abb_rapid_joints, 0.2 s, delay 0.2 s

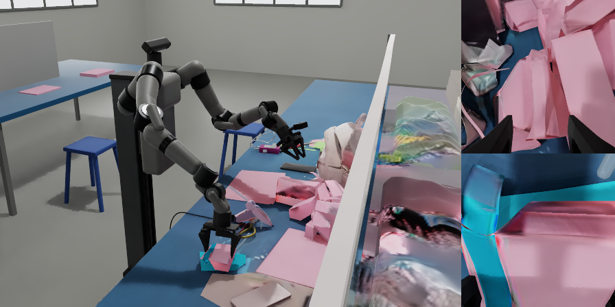R joints -47 53 -56 -57 -28 -5 -59, 456 -496 36, 0 -25 -97, 100 8 -2, 79. L joints -20 14 -16 -110 29 71 6, 587 65 180, 66 -30 -69, -42 -91 0, 37. Camera 917 -1654 821, -32 88 -34, 94 34 0
T_ROB_R: MoveAbsJ [-46.9,53.2,-56.0,-57.1,-27.9,-4.8,-58.9], vmax, fine, tool0;
T_ROB_R: g_MoveTo 79.1;
T_ROB_L: MoveAbsJ [-19.6,13.6,-16.3,-110.4,29.3,70.9,5.8], vmax, fine, tool0;
T_ROB_L: g_MoveTo 36.9;

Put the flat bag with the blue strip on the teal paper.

T_ROB_R: MoveAbsJ [-46.9,53.1,-55.9,-57.0,-28.3,-5.4,-58.2], vmax, fine, tool0;
T_ROB_R: g_MoveTo 74.3;
T_ROB_L: MoveAbsJ [-19.6,13.7,-16.1,-110.4,28.6,71.4,4.8], vmax, fine, tool0;
T_ROB_L: g_MoveTo 37.2;
